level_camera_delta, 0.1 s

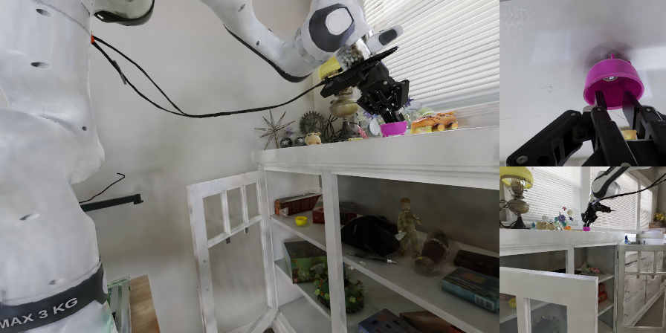R 380 -52 529, 51 85 12, -24 0 97, 24. Camera -7, -1 7 100, 100 9 0

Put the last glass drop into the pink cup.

R495499500500500500500
